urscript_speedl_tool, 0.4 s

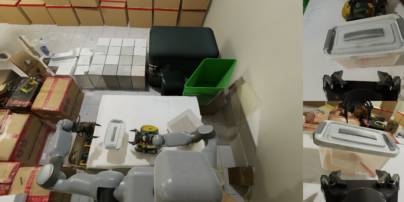R -178 1219 315, -82 51 24, 13 -24 96, 89. L -418 1182 344, 63 77 11, -8 21 -97, 89. Camera 1307, 1 88 48, 100 -2 0

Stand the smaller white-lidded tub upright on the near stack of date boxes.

speedl(in_tool([0.002, -0.019, 0.101, 0.00, 0.00, 0.00]), a=5) # right
rq_move(1) # right
speedl(in_tool([0.009, 0.033, 0.145, -0.01, 0.00, -0.01]), a=5) # left
rq_move(0) # left
